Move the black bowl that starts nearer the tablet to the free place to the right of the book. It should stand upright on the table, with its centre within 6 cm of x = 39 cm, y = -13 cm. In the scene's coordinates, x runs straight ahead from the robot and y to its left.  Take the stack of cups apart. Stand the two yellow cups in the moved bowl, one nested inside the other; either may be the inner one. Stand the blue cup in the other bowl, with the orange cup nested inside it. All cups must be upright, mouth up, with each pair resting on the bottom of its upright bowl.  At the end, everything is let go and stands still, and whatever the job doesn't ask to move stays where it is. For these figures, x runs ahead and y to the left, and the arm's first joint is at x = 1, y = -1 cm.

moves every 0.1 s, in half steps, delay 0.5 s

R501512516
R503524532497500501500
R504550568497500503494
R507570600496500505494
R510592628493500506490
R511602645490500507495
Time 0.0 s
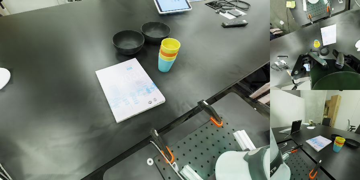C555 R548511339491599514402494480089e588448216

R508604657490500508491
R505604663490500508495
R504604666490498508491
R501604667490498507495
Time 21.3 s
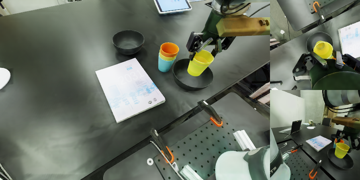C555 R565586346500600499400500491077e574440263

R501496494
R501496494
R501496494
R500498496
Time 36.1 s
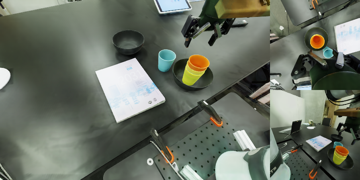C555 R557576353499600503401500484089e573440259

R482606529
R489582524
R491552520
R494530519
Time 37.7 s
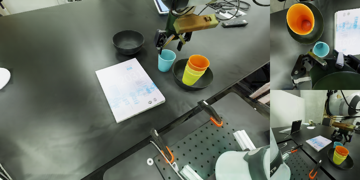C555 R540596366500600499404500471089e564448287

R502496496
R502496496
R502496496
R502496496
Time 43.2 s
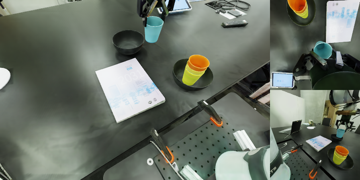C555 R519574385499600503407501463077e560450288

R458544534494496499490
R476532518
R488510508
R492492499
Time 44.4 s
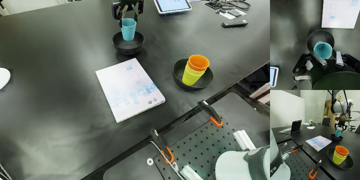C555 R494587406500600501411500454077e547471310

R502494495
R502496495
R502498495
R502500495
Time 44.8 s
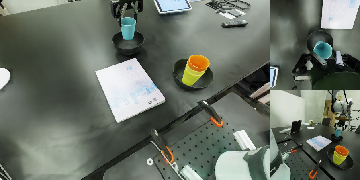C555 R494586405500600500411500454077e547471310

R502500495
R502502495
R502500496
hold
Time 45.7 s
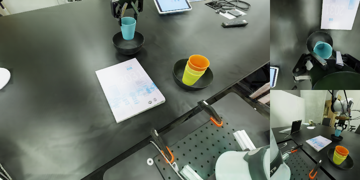C555 R494585404500600499411500454077e547471310

hold
R498516505
R496530509
R493546515
R489560524
R489570528
R489574530
R489572530
R489570530
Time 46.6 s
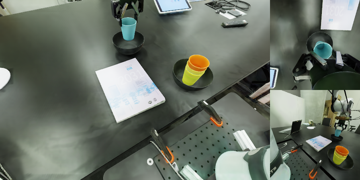C555 R494585404500600499411500454077e547471310

R489562528
R492554527
R493538525
R496526523
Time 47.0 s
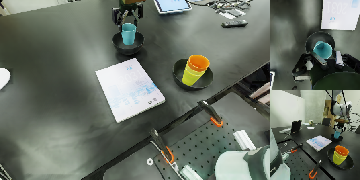C555 R494593404500600498411499454077e547474312

R498516519
R499514517
R500514515505498498514
R500514513505498498512
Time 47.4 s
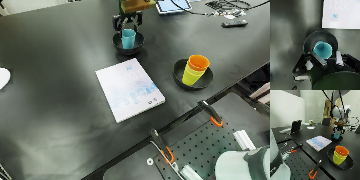C555 R494600404499600497411498454077e546478314

R502492505505498498512
R503470497503498497507
R507426494
R510386492
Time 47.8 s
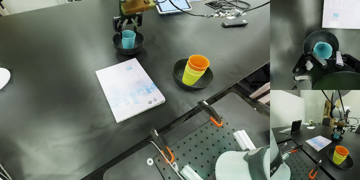C555 R494601404499600498411498454077e546478315

R533366471
R553362451
R589394420499510497500
R618428395496520498500
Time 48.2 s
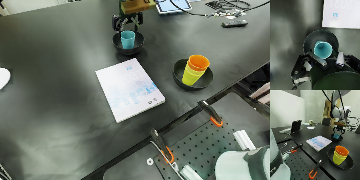C555 R493600405499600499411498454089e546477314

R640464377496524498500
R649486370499526497500
R647496369503528499500
R645498368504528500500
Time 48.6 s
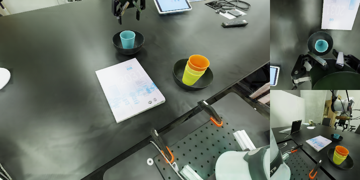C555 R497581404499600501411499454089e550467307

R642494371504528500500
R639490372504528500500
R638488376506528501500
R634486379506528501500
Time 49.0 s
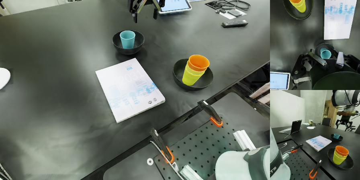C555 R516575388500600498407499462089e558453293

R628496387508528501500
R620504394508530501500
R596524419508520501500
R573538441507512499500
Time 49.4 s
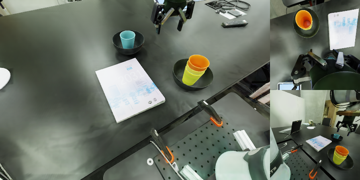C555 R538576370501600497404500474089e567444278

R544540472507504499500
R523538493505500498500
R513522510
R508510521
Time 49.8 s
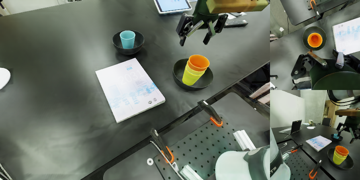C555 R558578352499600497401499487089e573440263

R508504526
R507502527
R508502526
R508502526
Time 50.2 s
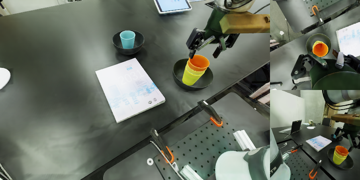C555 R564584344499600498400498492089e575439259

R507502523
R504502520
R502502514
R499500508
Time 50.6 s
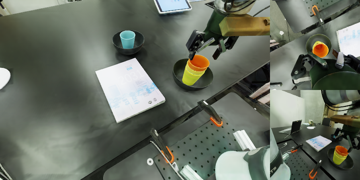C555 R564585343498600498400498492089e575439259

R499500502
hold
R497498497
R497498497
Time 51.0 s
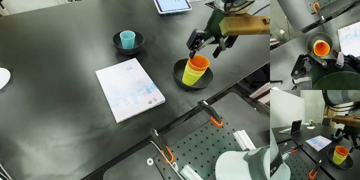C555 R565585346499600500400499491089e575440261

R497498497
R497498497
R497498497
R497498497
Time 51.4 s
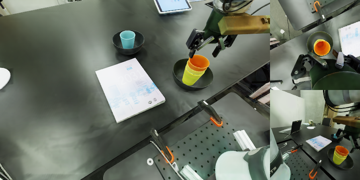C555 R565585347500600500400500490089e575440262

R497498497
R497498497
R499498497
R499498497
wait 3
R498516499
R497536501
R496548505
R497558507
R499552508
R499544508
R499530508
R498520510
R498512510
R498510510
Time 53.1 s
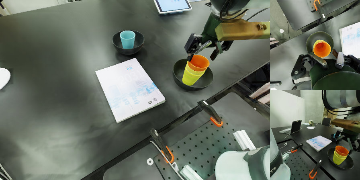C555 R565589346500600500401500490089e574440265

R498510510500502500460
R498510510500502500460
R498510510500502500460
R499508508500502500460
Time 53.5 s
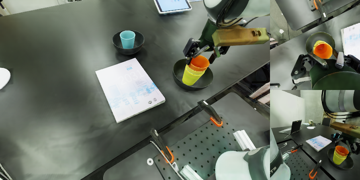C555 R565593346500600500401500490089e573441269

R499508506500502500460
R498508504500502500460
R499508502
R500506500
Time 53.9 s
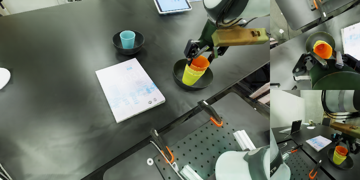C555 R565593346500600500401500490077e573441270

R500506500
R500506500
R501484487
R501460474
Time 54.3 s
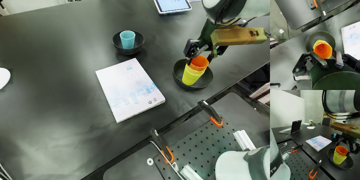C555 R565593347500600500400500491077e573441270

R501416474
R502374472
R496348480
R490340489
R465370510501494498490
R443404529501488498490
R410446558499482497490
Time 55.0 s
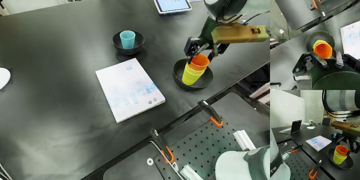C555 R565590347500600500400500491077e574441267

R387474580495480498490
R373492596493480497490
R369502610491480496490
R367506618491480496490
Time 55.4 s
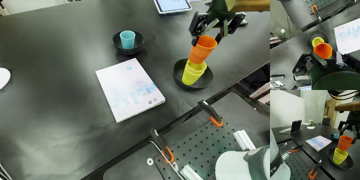C555 R562571349499600501401499490077e576439253

R368506620490480498490
R368504622492480499490
R368500622492478499490
R368498622493478497490
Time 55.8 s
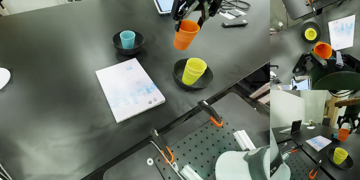C555 R545565361499600504402500480077e573440259

R368496622493476497490
R377510620495474496490
R388526616495472496490
R420548593495478496490
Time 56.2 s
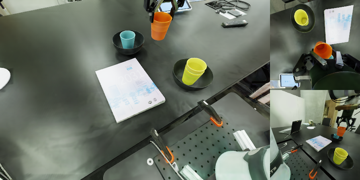C555 R524566378499600503405500470077e564445278

R446564574495486496490
R478556549496490494490
R495540531496492494490
R505510518498492495490
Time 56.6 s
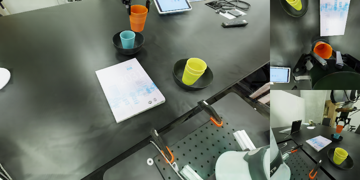C555 R503568394498600502408499461077e555455295

R509488513500492496490
R512476508500494496490
R513474506500494496490
R514476502500494496490
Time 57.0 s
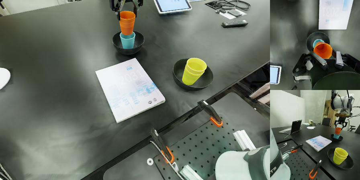C555 R493579403498600500410498457077e548466306

R515478500500494496490
R513480500499494497490
R512484497
R511488496
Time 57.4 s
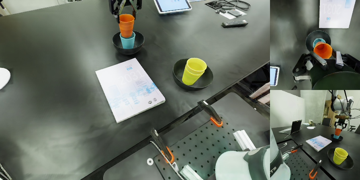C555 R492582405498600500410499456077e547469308

R509492495
R504494495
R501498494
R501502494
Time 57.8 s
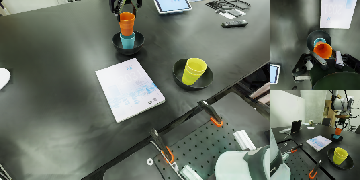C555 R493580406500600500411500454077e547469308

R501502494
R502502495
hold
hold
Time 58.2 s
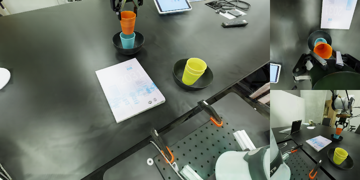C555 R494579406500600500411500454077e547469308

hold
hold
R498502504
R497502503
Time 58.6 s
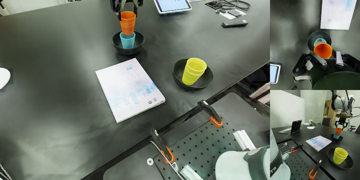C555 R494579405500600499411500453077e548469308

R497502503
R497502503
R498502504
R498502504
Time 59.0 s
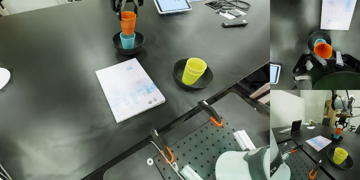C555 R494579405500600499411500453077e548468308

hold
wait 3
R497504497
R495508491
R494522495
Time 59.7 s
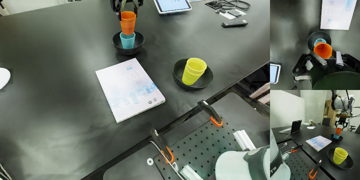C555 R494579405500600500411500453077e548468308

R493534501
R493546510
R492556518
R493564521
R496566524
R496564524
R496562524
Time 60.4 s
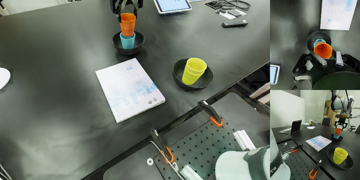C555 R494581404500600500412500453077e548469308

R495554522
R495546520
R497532516
R498518514
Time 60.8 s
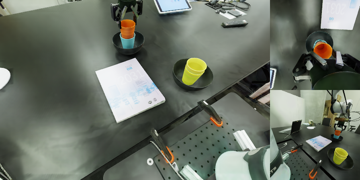C555 R493589404499600500412499453077e547472310

R500510511
R500506509
R501506507501502498514
R504506506501502498512
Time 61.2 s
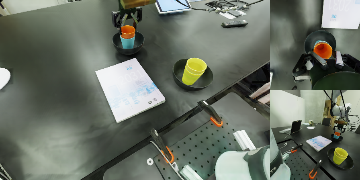C555 R493596405499600499412499453077e546475313

R504486500501502498512
R505468494501502498506
R506426492
R509390489
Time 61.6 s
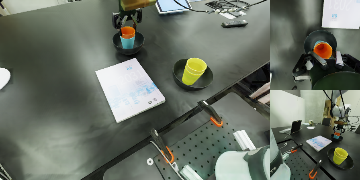C555 R493597405499600499412499453077e546476313

R527358470
R543342454495504496500
R571348431495508498500
R593360412495512498500
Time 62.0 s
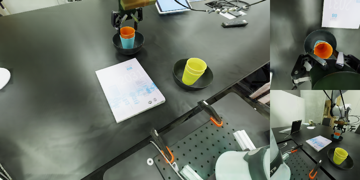C555 R493596405499600500412499453089e546475312

R608378398492514499500
R613388387492514499500
R609396387493514501500
R602402391495512502500
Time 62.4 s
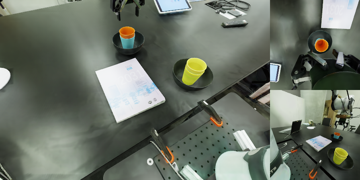C555 R495577405499600503411500454089e549466306

R586416403495510502500
R574428415495508502500
R553448432494506504500
R535462448494504504500
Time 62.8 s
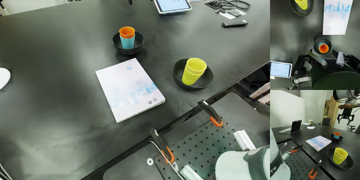C555 R510558395501600502409502458089e557452292

R518478464494502504500
R506488476494500504500
R501492483494500504500
R499494488494500504500
